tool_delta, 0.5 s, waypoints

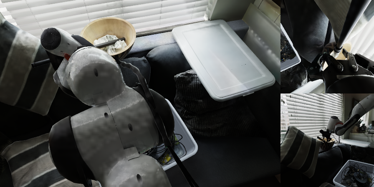R -280 656 645, -2 79 61, -38 -57 73, 59. Camera 1179, 0 85 53, 100 0 0

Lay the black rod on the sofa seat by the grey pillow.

R503512529497503499499
